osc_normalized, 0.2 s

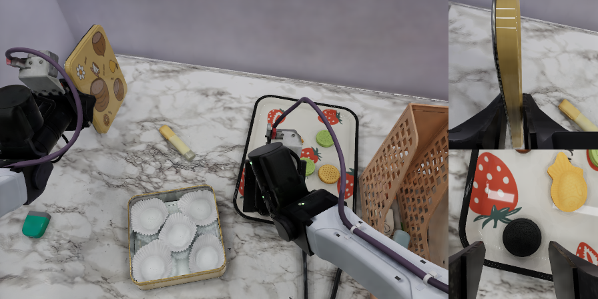R 385 -34 69, 66 17 -73, 20 -98 -4, 62. L 473 365 185, 98 4 -20, 8 -98 19, 12. Camera 49 -7 752, 53 10 -84, 19 -98 0

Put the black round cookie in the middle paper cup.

[0.002, 0.003, 0.001, -0.001, -0.003, 0.004, -0.45, 0.000, 0.000, 0.000, -0.209, 0.000, 0.041, 1.00]
